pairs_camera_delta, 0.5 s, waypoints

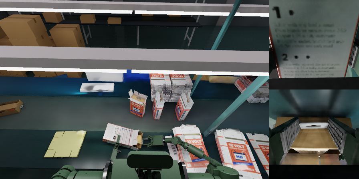R 84 528 1234, -85 25 46, -15 72 -68, 49. L -156 470 1197, 18 -70 69, -25 64 72, 68. Camera 1292, 1 -69 -72

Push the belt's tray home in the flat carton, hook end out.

R: position x=-30 y=-7 z=+0 rotation rx=-0.1 ry=+0.0 rz=+0.0 grip=-5 | L: position x=+0 y=-1 z=-1 rotation rx=+0.2 ry=+0.1 rz=-0.2 grip=-11
